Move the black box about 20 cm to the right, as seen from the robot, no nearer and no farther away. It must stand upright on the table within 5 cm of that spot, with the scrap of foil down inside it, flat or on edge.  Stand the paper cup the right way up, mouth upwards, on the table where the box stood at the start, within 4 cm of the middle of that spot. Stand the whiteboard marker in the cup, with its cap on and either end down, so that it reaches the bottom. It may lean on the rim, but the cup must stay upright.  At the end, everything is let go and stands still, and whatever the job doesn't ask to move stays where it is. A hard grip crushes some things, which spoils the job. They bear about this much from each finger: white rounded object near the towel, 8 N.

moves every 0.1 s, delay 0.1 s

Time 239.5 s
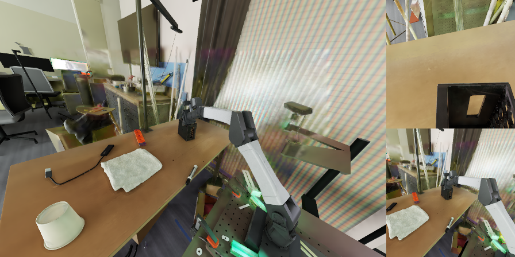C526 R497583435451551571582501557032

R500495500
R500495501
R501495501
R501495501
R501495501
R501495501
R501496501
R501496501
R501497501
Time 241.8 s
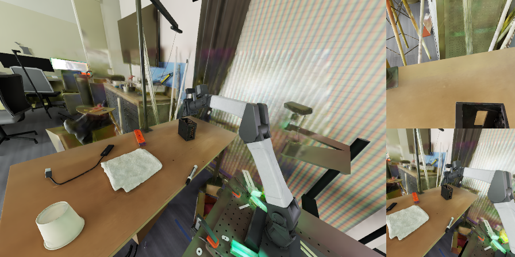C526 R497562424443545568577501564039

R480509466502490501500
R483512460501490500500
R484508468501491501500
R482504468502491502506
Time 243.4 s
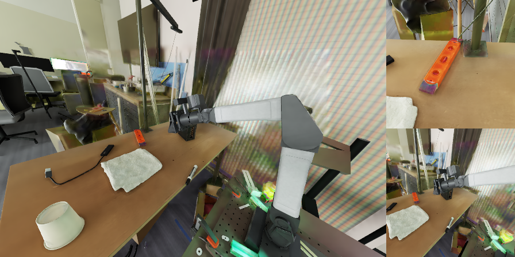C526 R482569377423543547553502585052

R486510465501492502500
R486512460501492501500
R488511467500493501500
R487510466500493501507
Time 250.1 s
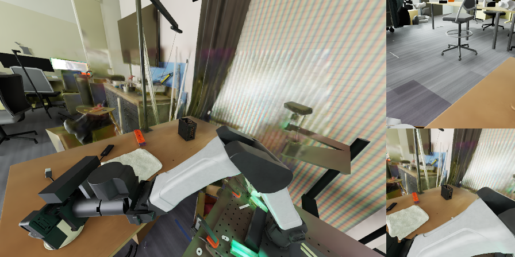C526 R426588286401513495495500600074

R496513503
R497510503
R498508504
R498506504
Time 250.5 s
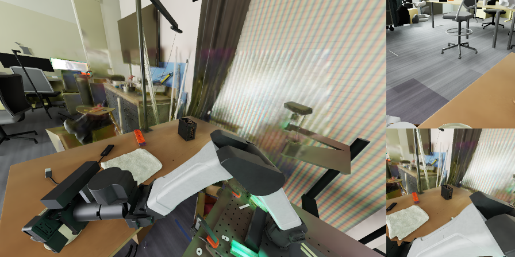C526 R425592286401514495495500600074

R498506503500500500500
R499508503
R499506503
R499505503
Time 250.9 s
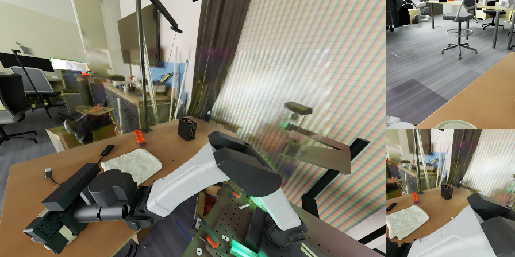C526 R425594286401514495495500600074

R499503503
R499502503
R499502503
R499502503
R500502502500500499495
R500502502500500499495
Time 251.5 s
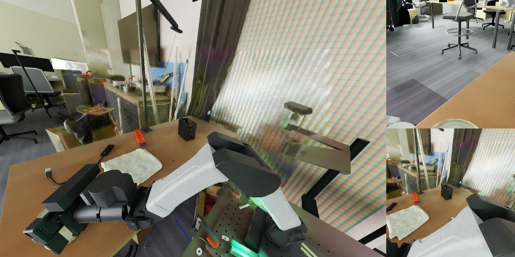C526 R425594286401514495495500600071

R500502503500500499495
R500502503500500499495
R501502503500500499495
R501503502500500499495
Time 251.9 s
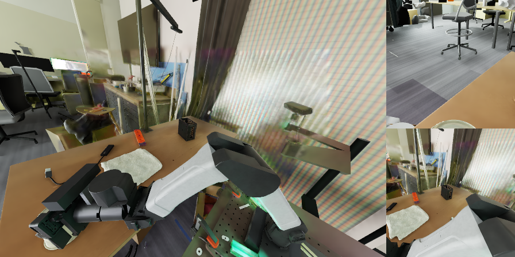C526 R425594287401514495495500600060

R501503500500500499495
R501502499500500499495
R501502499500500499495
R501502499500500499495
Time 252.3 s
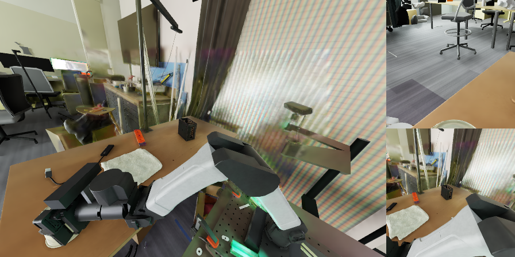C526 R425594287401514496496500600056

R501502499500500499495
R501502499500500499509
R501502499
R501502499
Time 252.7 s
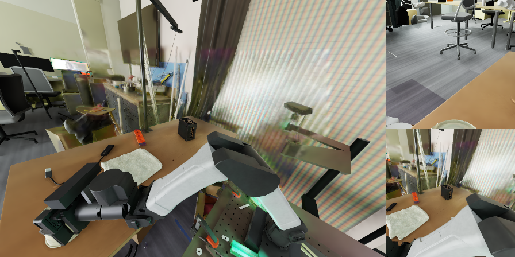C526 R425594287401514496496500600055

R501502499
R501502499
R501502499
R501502499
R501502500
R501502500
R501502500
R501502500
R501502500
R501502500
R501502500
R501502500
R501502500
R501502500
R501502500
R501502500
R501502500
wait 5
R506509499503498491500
R512517498505496484500
R515495500509493480500
R517474501513489480500
R525472510516487479500
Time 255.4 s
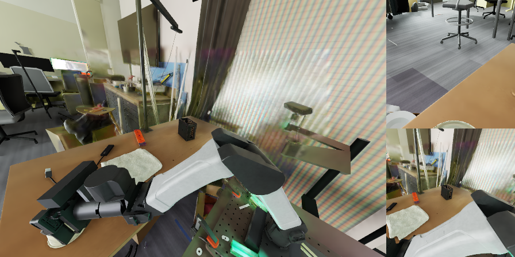C526 R427594286404528493492497600056

R531470520517486481500
R522472520513490489500
R522472524513490491500
R523472523513489492500
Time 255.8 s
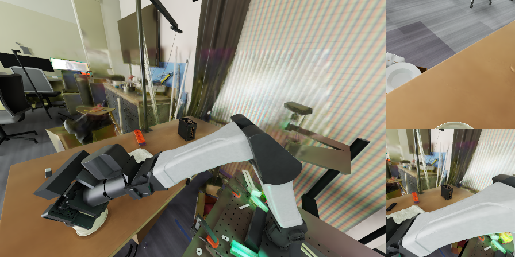C526 R437593292414550489481489597056

R518472517511490495500
R520470522512489494500
R521468526513489493500
R515468521511490497500
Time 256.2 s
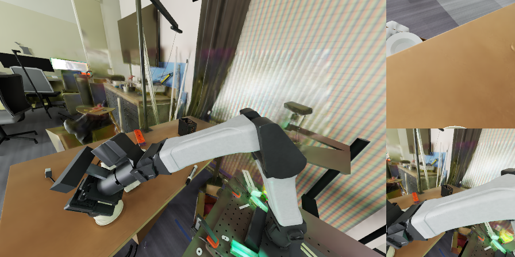C526 R445594297423563486471485595056

R518467524513490496500
R520467526514488495500
R522466529516487493500
R524467533517486492500
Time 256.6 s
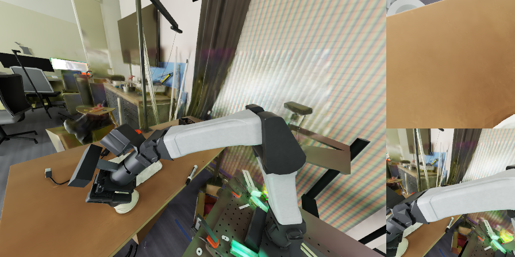C526 R454593304435575487460481590056

R524469535517486491500
R524472536518486491500
R523477536519486490500
R523485537519486489500
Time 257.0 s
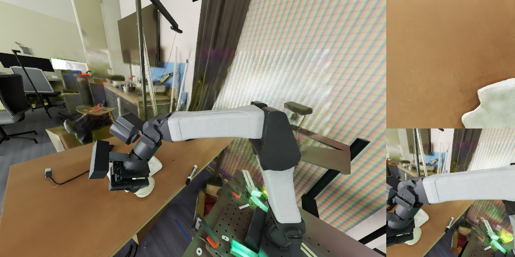C526 R464589313450586490447478582056

R523491538519486488500
R521496539519486487500
R520501540520487487500
R519504541520487486500
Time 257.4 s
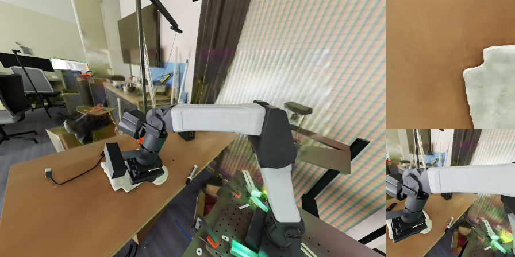C526 R476589323469595499432478570056

R519505541520487486500
R518506542520487486500
R516507542520487488500
R515509542520487488500
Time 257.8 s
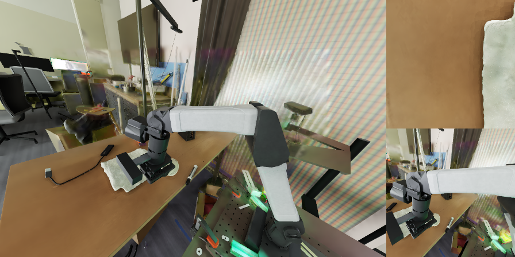C526 R484591331484598510422482560056

R513515537517489489500
R507515531514491493500
R501514525511493497500
R494515520508495501500
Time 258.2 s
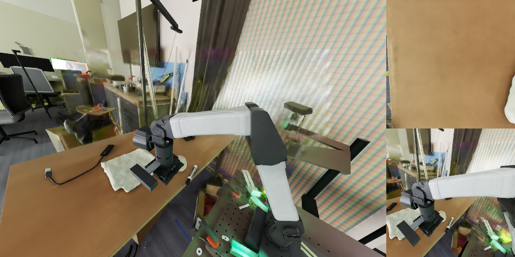C526 R495597339502598521414491550056

R487513516506496504500
R483512514505497506500
R483512512504498506500
R484513511504499506500
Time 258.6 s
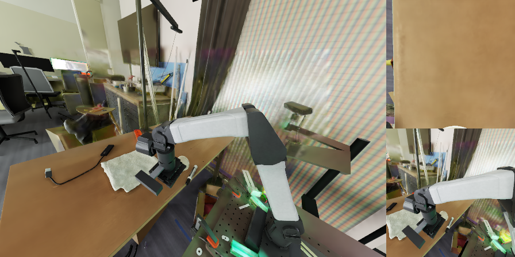C526 R496600341504597523412492548056

R485513510503499506500
R485513510503499506500
R485510509502499506500
R485509509502499506500
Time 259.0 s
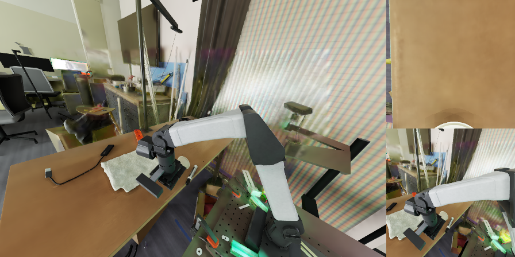C526 R497603341505597524412493548056

R485508509502499506500
R485507509502499507500
R484506509502499507500
R484504509502499507500
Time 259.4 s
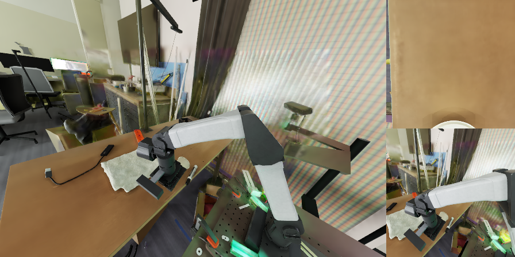C526 R497605341506597524412494548056

R483503509502499507500
R483502509503498507500
R483502508502498507500
R483502508502499507519
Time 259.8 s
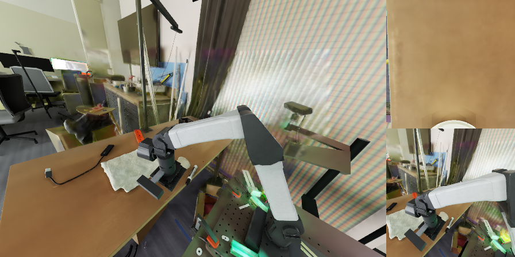C526 R496605341505597524412493547056

R486501506502499506519
R488501504502499505511
R492498502501499503500
R497497500
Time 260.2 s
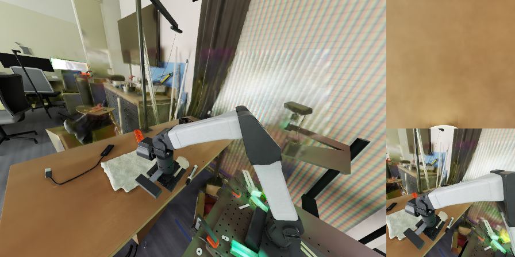C526 R493606343501597525412489546075

R500498499
R500498499
R500498499
R500498499
R501498499
R500498499
R501498499
R501498500
R500498500
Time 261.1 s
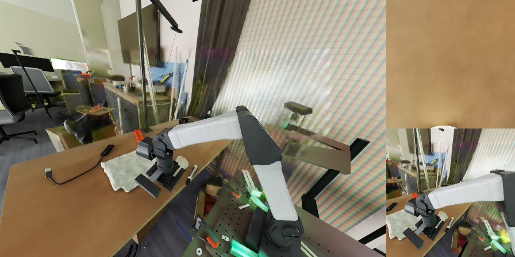C526 R493606343500597525412488546074

R500498500
R499498500
hold
hold
